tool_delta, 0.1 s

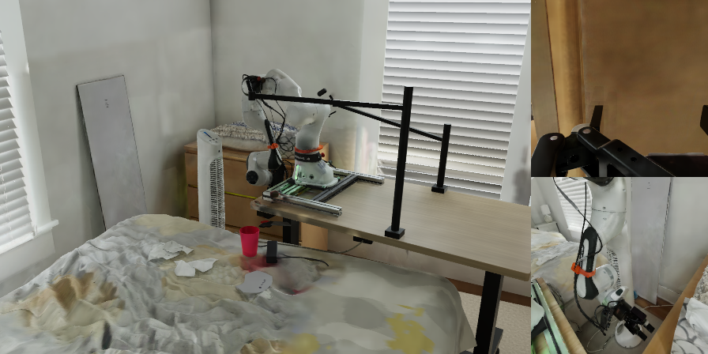R 70 1001 2810, 41 33 85, -14 94 -30, 89. Camera 1073, 0 33 94, 100 0 0

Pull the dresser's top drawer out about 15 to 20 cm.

R501484499500500500500
